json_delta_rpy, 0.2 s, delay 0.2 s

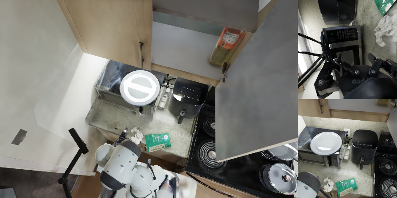R 317 242 146, 97 -18 -17, -15 13 -98, 89. Camera 17 -13 1474, 41 11 -91, 27 -96 0

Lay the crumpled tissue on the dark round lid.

{"arm": {"position": {"x": -15.1, "y": -6.4, "z": -22.2}, "rotation": {"roll": 0.4, "pitch": 4.4, "yaw": -4.3}}}
